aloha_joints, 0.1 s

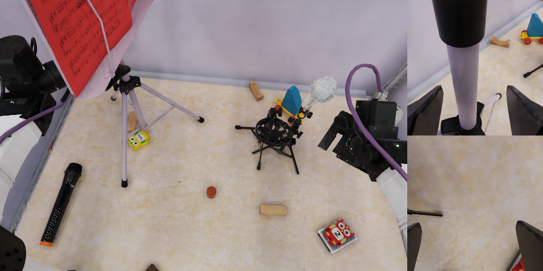R joints 3 92 81 -42 20 25, 408 -332 186, 57 -31 -76, -48 -88 0, 85. L joints 10 97 86 10 55 0, 499 252 350, 70 -71 -3, -71 -70 3, 56. Camera 69 0 797, 49 5 -87, 11 -99 0
[0.177, 1.696, 1.494, 0.167, 0.963, 0.007, 0.65, 0.046, 1.606, 1.420, -0.732, 0.350, 0.430, 0.99]

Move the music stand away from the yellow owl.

[0.146, 1.732, 1.565, 0.145, 0.907, 0.014, 0.64, 0.046, 1.606, 1.420, -0.732, 0.350, 0.430, 1.00]
